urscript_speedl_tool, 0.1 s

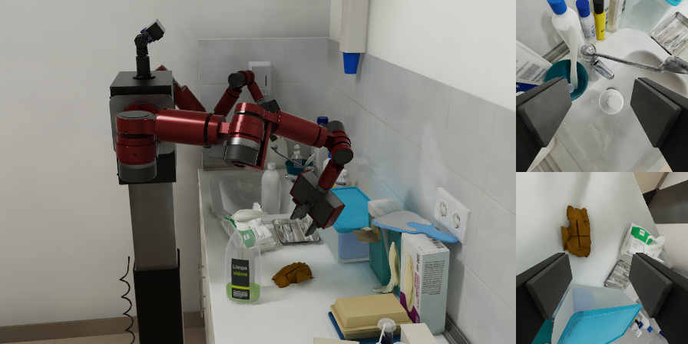R 131 671 1403, -32 88 35, -60 -47 65, 57. L 82 616 2130, 45 84 -29, -55 1 -83, 57. Camera 859, 0 34 94, 100 0 0

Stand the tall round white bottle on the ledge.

speedl(in_tool([0.000, 0.000, 0.000, 0.00, 0.00, 0.00]), a=5) # right
rq_move(70) # right
speedl(in_tool([-0.094, 0.065, 0.098, -0.05, -0.05, 0.10]), a=5) # left
rq_move(68) # left
